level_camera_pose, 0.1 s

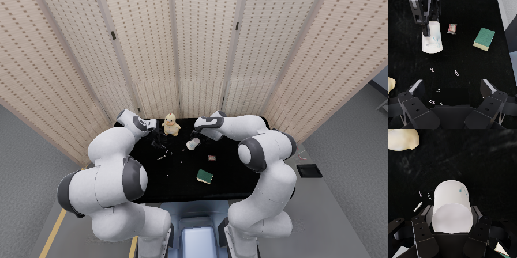R 20 963 663, -49 87 -1, 85 47 -22, 59. L -184 850 580, 57 82 4, 7 0 -100, 85. Camera 1109, 1 78 63, 100 -1 0
R505741416451587499585547478059 L454712395557582504507500400085

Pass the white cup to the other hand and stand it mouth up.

R504737410433574502573566486059
